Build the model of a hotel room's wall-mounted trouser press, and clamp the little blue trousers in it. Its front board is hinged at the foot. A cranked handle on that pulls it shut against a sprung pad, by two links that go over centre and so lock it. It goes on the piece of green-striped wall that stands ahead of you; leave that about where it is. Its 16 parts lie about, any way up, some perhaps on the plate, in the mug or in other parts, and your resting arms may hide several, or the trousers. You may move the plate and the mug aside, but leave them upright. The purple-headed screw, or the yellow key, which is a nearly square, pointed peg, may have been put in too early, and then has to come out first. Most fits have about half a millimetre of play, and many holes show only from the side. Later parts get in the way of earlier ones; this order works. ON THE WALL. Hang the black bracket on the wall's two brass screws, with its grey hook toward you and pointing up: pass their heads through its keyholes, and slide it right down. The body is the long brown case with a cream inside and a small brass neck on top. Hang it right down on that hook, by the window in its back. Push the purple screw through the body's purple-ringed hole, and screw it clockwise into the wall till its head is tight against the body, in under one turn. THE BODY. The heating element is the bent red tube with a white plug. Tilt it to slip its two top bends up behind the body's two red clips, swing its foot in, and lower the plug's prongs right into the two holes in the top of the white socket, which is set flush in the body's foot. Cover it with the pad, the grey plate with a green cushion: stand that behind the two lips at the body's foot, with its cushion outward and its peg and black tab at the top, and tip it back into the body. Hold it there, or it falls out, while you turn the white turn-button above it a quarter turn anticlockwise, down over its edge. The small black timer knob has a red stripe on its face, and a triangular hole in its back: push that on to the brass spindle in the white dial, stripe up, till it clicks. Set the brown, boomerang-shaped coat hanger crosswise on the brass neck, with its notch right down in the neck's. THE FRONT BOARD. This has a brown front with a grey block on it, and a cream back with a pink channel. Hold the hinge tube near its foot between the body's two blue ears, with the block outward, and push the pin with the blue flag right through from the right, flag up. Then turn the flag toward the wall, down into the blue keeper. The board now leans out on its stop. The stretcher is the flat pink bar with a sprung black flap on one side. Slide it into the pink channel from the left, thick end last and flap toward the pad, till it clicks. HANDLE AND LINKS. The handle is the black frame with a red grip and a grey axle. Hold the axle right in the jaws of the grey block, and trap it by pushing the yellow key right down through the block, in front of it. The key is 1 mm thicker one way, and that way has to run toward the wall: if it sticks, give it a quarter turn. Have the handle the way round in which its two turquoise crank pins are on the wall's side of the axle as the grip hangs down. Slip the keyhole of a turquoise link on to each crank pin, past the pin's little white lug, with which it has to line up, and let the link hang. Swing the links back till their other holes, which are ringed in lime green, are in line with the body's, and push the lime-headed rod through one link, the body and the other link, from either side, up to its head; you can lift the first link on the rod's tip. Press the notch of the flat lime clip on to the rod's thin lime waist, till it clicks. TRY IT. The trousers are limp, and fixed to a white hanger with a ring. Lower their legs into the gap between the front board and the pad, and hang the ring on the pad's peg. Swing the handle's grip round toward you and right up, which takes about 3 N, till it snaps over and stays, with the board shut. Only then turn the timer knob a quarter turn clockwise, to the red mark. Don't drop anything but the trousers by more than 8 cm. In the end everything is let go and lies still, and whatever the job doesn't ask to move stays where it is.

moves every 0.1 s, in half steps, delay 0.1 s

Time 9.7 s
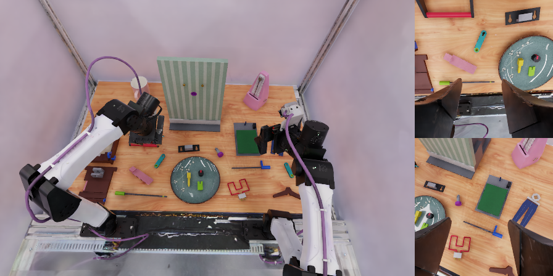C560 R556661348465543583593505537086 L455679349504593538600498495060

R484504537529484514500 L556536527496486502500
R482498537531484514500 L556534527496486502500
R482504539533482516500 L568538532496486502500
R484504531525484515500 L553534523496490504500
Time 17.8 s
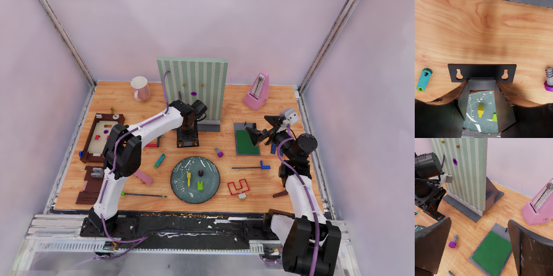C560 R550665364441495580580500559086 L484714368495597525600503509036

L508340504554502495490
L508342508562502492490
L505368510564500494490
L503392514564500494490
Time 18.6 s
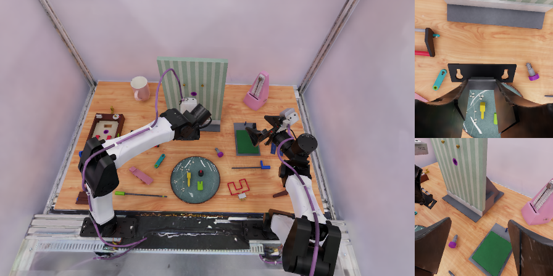C560 R550665364441495580580500559086 L486692366495577563600503505036

L512390527574500490490
L512388527573500488490
L512388527573500488490
L512386527573500488490
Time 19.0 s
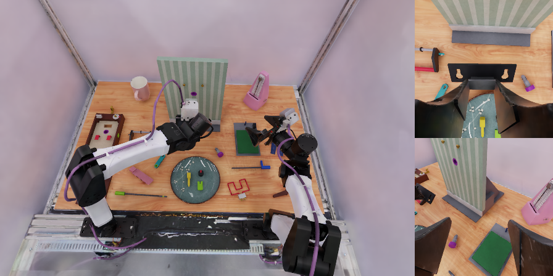C560 R550665364441495580580500559086 L487686367496558581600504502036

L512382527573500486490
L512380527573500486490
L510378527573500484490
L510376527573502484490
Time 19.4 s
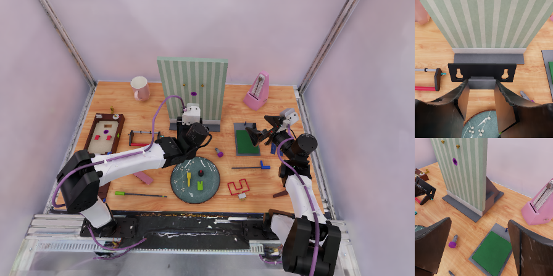C560 R550665364441495580580500559086 L488681369499535594600506499036

L508372534573502482490
L506366538573502482490
L509368550573502482490
L509384560571504486490
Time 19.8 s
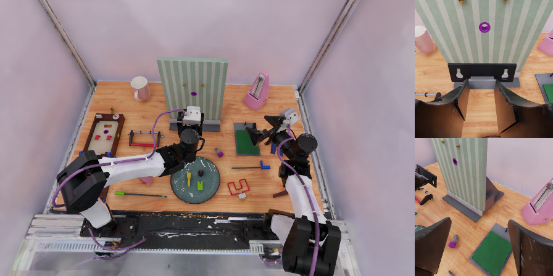C560 R550665364441495580580500559086 L490672374502507600600504498036

L503412548553502489490
L497422548544504492490
L498416542535506490490
L505418544533508488490
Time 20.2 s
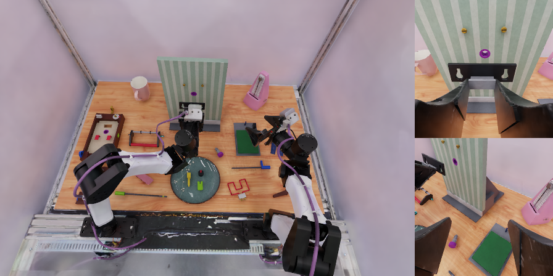C560 R550665364441495580580500559086 L490668382500488599600505500036

L508426540527508488490
L512436533524510491490
L511442525520510491490
L511444525518510491490
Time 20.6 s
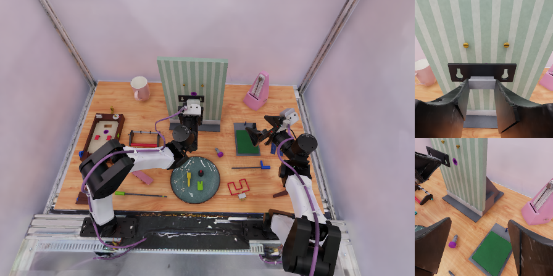C560 R550665364441495580580500559086 L490665387500481598600503501036

L509448520516508491490
L509450520514508493490
L511452519514508493490
L511452521514508493490
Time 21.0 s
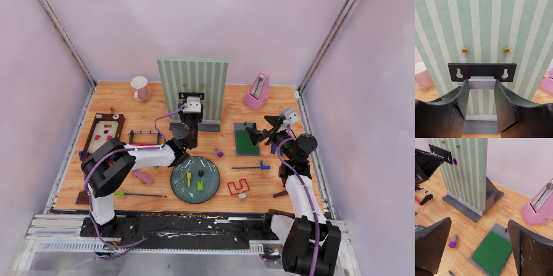C560 R550665364441495580580500559086 L490664390500480598600503500036

L509456524512508493490
L509458518512508493490
L509458512512508493490
L510458507512508493490
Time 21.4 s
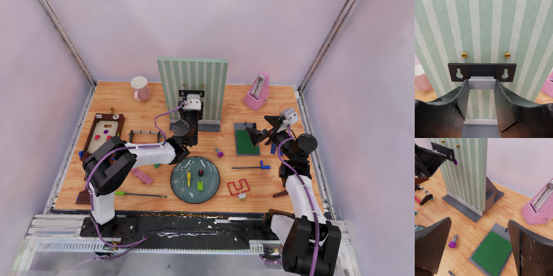C560 R550665364441495580580500559086 L490663392500479598600502501036

L510460505510510493490
L510458505510508493490
L510458505510508493490
L508460504510508493490
L504470502508506496490
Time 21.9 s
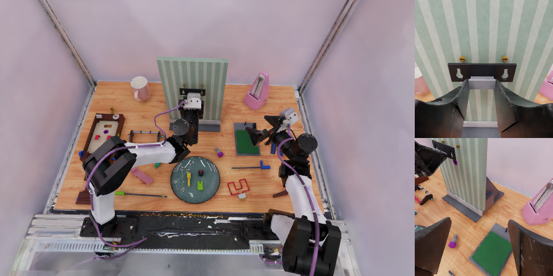C560 R550665364441495580580500559086 L491661393502478597600502499036

L500480500506504496490
L498484498504502496490
L498484496
L496486496
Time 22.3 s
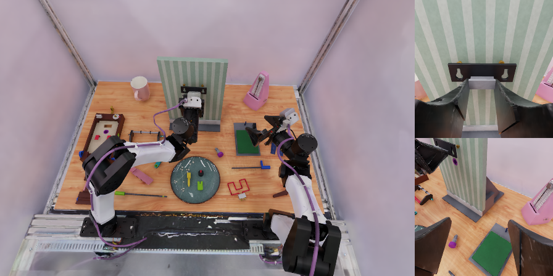C560 R550665364441495580580500559086 L492660393504476597600502496036

L496486496
L496488496
L496488496
L496490496
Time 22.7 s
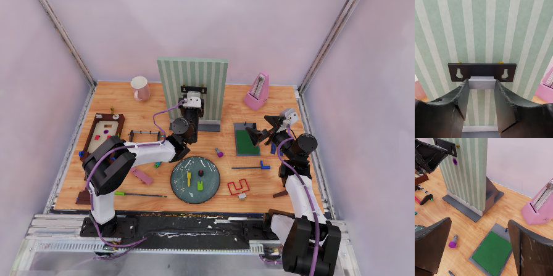C560 R550665364441495580580500559086 L492660393504476597600501496036

L496492496
L496494498
L498496498
hold
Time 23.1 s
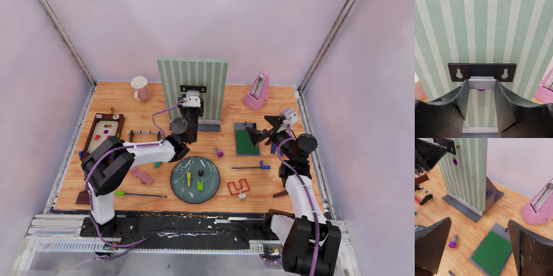C560 R550665364441495580580500559086 L491658393504474597600500496036

L500506500
L500506500
L500506500
L500506500
L500506500
L500504506
L501504512
L501502518
L499502524
L502504528498498502490
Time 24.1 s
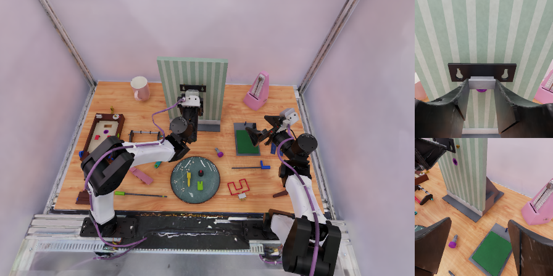C560 R550665364441495580580500559086 L491657393503474596600499497036

L504510528
L509518522494500506490
L511528517494502508490
L511534515492502508490
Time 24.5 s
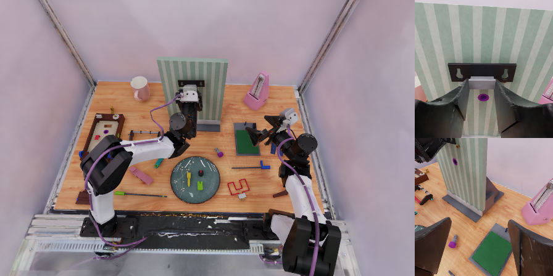C560 R550665364441495580580500559086 L490653396501472596600496498036

L511534515492502508490
L511534515492502508490
L511534513494502508490
L511530513494502508490
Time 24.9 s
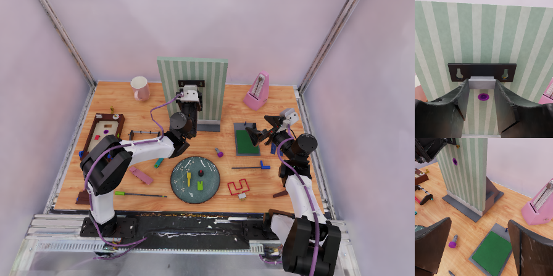C560 R550665364441495580580500559086 L490654396501473596600497498036

L513528509496502506490
L508518506
L504504502
L500494498
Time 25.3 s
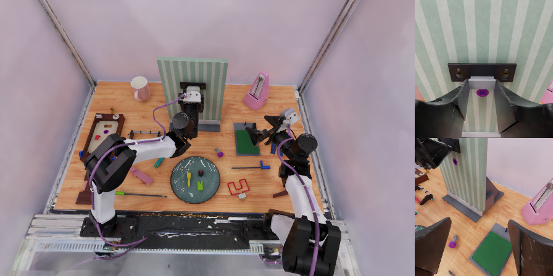C560 R550665364441495580580500559086 L491659398502476597600500498036

L500492498
L498492498
L498492498
L498492498
L498492498
L498492498
L498494498
L498494498
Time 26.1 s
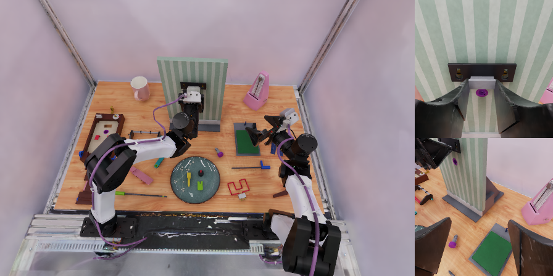C560 R550665364441495580580500559086 L491658398503476597600500497036

L498496498
hold
hold
hold
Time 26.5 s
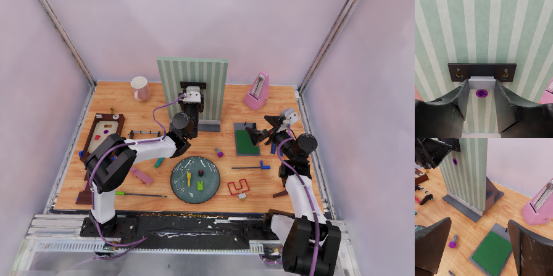C560 R550665364441495580580500559086 L491658397503475597600500497036

hold
L500498502
L500498504
L498498508
L499498510
L499502512
L501504512
L501504514
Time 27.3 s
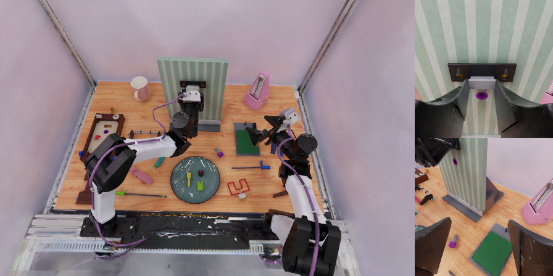C560 R550665364441495580580500559086 L491657398502474597600499498036

L501504518
L501504518
L501504518
L501504516
L501504516
L501504516
L501504516
L501504516
L501504516
L501508512496500504490
L500514508496500504490
L500518506494500506490
L498522504494498506490
L490518507494496506490
L482514509494494504490
L482506509496494502490
L482498507498494500490
L492494504500498500490
L500488500502502498490
L506494500502504500490
L512498497500506502490
L510504499
L510508499498504504490
L510514499496504504490
L510518499494504506490
L502524504494502506490
L496528506492498508490
L492530508492496508490
L495524510494498506490
L495518512494498504490
L495512514496498504490
L495506514498500502490
L495506514
L497506514
L497506514
L495506514
L495506514
L497506514
L497506514
L495506514
L499506510
L500506504
L502506502
L502506498
L504504492
L504504494
L504504494
L502506494
L502506494
L500506496
L498506496
L498506496
L498506496
L498504498
L500504498
L500504498
L500504498
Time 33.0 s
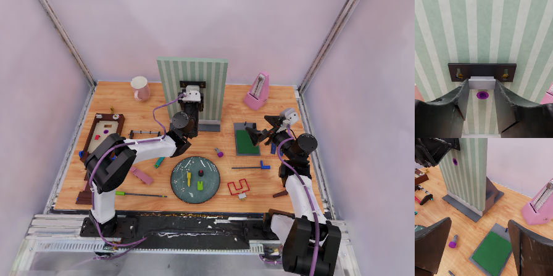C560 R550665364441495580580500559086 L491657398501475597600499498036

hold
hold
hold
hold
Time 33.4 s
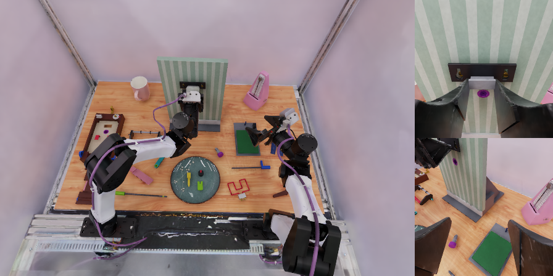C560 R550665364441495580580500559086 L491658398501475597600500499036

L502496498
L502496498
L502496498
L500494500
L500496500
L500496500
L500496500
L500494500
L500496500
L500496500
L502498500502502500490
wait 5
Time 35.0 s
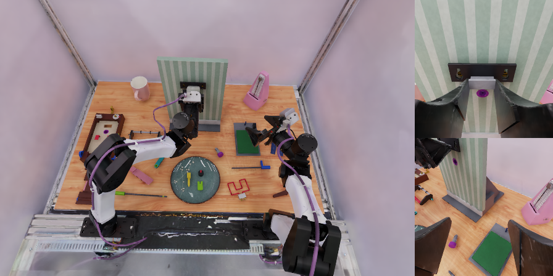C560 R550665364441495580580500559086 L491658397502475597600500498036

hold
hold
L496502504
L495504510
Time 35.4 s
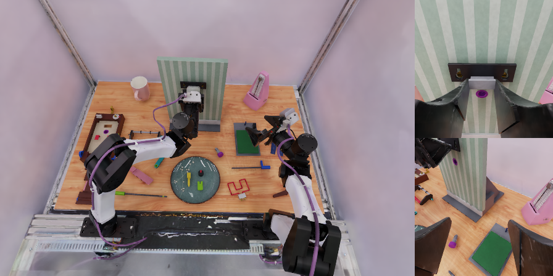C560 R550665364441495580580500559086 L491657397503475597600500497036

L495504512
L499506512
L499506514
L497508516
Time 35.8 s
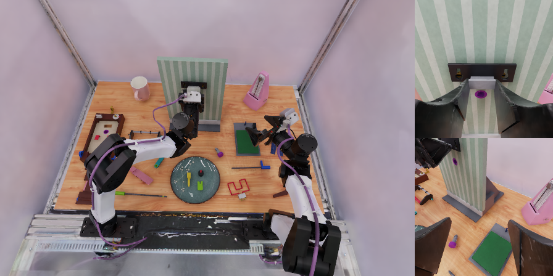C560 R550665364441495580580500559086 L492657397504474597600500496036

L497508520
L495510522
L497510520
L499510518
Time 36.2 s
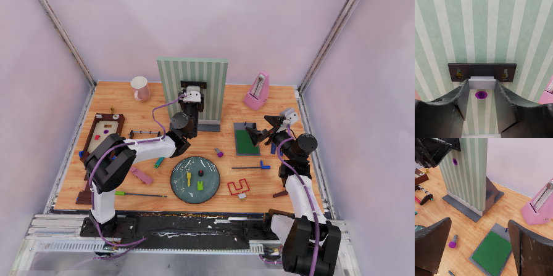C560 R550665364441495580580500559086 L491657398504474596600501496036

L499510518
L499510518
L499510518
L499508518
L499508518
L499508518
L497514510496496502490
L492518504494496504490
L486514507496494502490
L480508509496492500490
L484500507498494498490
L488492505500494496490
L496490502502498496490
L502488500502500496490
L506496498500502498490
L512504497498504500490
L508508500
L506514502496502502490
L504518502496500502490
L502522504494500504490
L494524506492496504490
L488526509492494504490
L486528509492492504490
L489520511494494504490
L491516513496496502490
L493510514
L495504516498498500490
L495504516
L495504516
L495504514
L495504516
L495504516
L495504516
L495504516
L495504516
L497504510
L500504504
L500504502
L502504498
L502504494
L502504494
L502504494
L502504494
L502504494
L500504496
L498504498
hold
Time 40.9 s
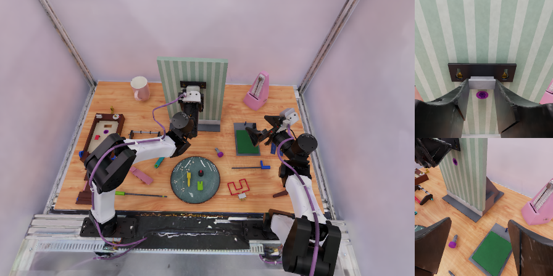C560 R550665364441495580580500559086 L491657398503474597600500497036

hold
L502502498
L504500498
hold
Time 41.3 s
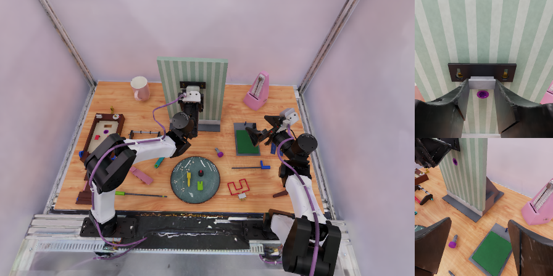C560 R550665364441495580580500559086 L491657398502475597600500498036

hold
hold
hold
L500502500
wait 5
L498502504
L496502508
L495504512
L497504514
L501506514
L501506516
L501506518
L501506520
L499506520
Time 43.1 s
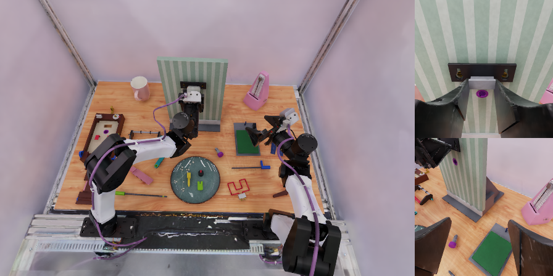C560 R550665364441495580580500559086 L491657397502475597600500498036

L499510520
L501512518
L501512518
L501512518
L501512518
L501512516
L501512516
L502516508496500504490
L504522502494500506490
L496522504494496504490
L486520509494494504490
L484512509496494502490
L484504509498494500490
L490498505500496498490
L498492500502498498490
L504494500502502498490
L510494497502504498490
L512500497500504500490
L512504497
L514508499498504502490
L514514499
L508518502496502504490
L504522504496500504490
L500526506494500506490
L498530506492498506490
L498524508494498504490
L499518510
L497512512498498502490
L497508514
L497508514
L497508514
L497508514
L497508514
L497508514
L497508514
L497508514
L497508514
L501508510
L502508504
L504508502
L504508498498500502490
L506508492
L506508492
L504508494
L502508494
L502508494
L504508494
L504508494
L502508496
L500508496
L500508496
L500508496
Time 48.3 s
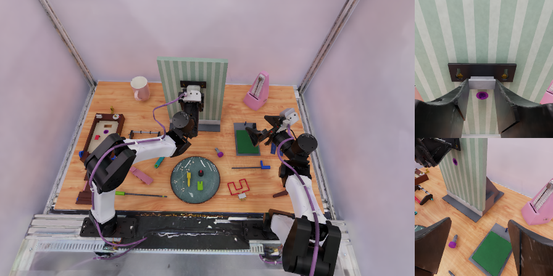C560 R550665364441495580580500559086 L491657398502475597600501498036

L500508498
L500508498
L500506500
L500504500
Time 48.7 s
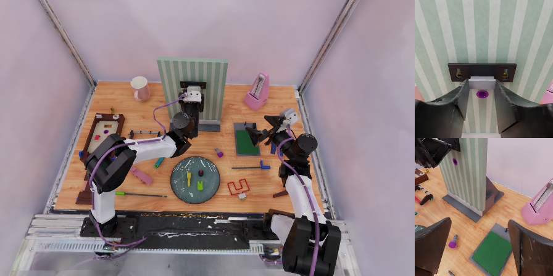C560 R550665364441495580580500559086 L491658397502475597600501498036

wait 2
L498502500500502498490
L496502502
L496502502
L498496504
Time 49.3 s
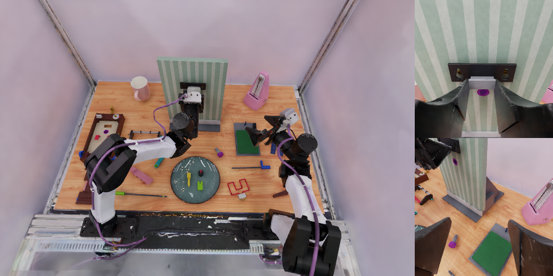C560 R550665364441495580580500559086 L491659397502476597600502498036

L498494504
L498494502
L498494502
L498494502
L500494502
L502494500504504496490
L502494500
L500494500
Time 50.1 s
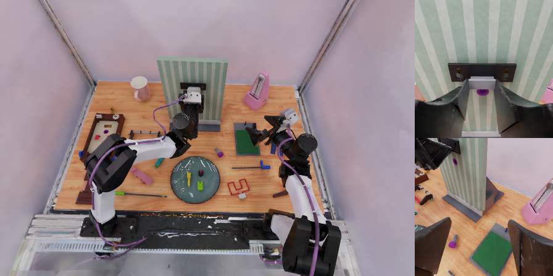C560 R550665364441495580580500559086 L491659397503476597600502497036

L500492500
L498492500
L496492502
L496494502
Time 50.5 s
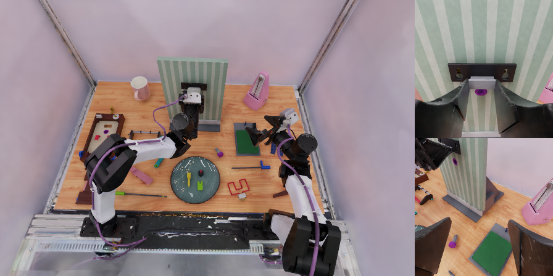C560 R550665364441495580580500559086 L492659397504475597600501496036

L496498502
hold
hold
hold
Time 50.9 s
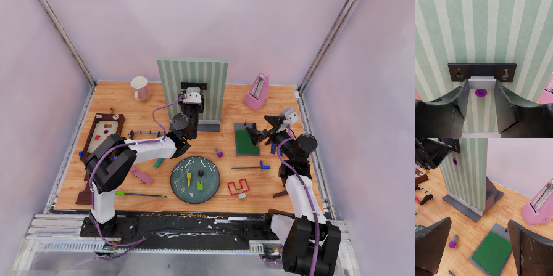C560 R550665364441495580580500559086 L491658397504474597600500496036

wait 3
L502502502
L502502506
L502504508
L503504510
L503504512
L507504514
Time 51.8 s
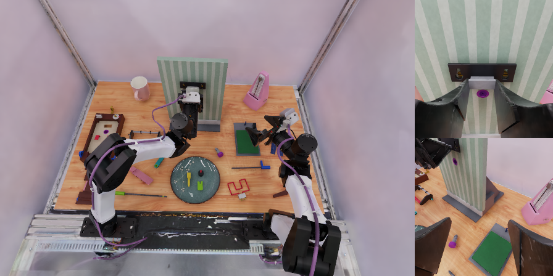C560 R550665364441495580580500559086 L491658398503474597600500497036

L507506516
L507506518
L507506518
L507506518
L507506518
